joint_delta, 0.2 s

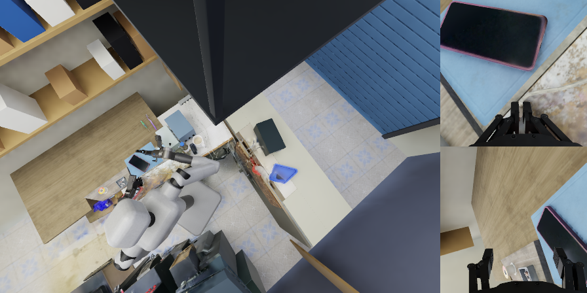R joints -25 35 5 -131 126 6 -40, 413 -204 146, 80 37 -47, -42 -19 -89, 72. L joints 1 12 30 -115 40 45 -59, 357 -23 31, 38 -55 -74, -91 -35 -20, 5. Camera -209 -324 1353, 13 -19 -97, -84 -54 -1

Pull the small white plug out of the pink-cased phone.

R499501501502501500500501 L500500500500500500500495
